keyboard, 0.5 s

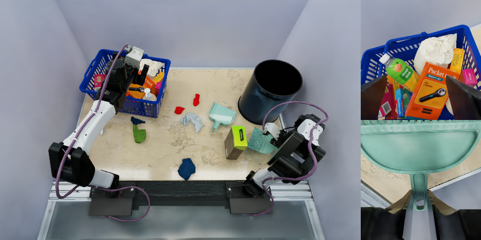R 488 901 338, -14 99 10, 49 -2 87, 21. L -203 652 619, 14 22 96, 92 33 -21, 89. Camera 978, 1 88 48, 100 -1 0

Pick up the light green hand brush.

R> a21 r101 s9 i7 e20 l3 x21
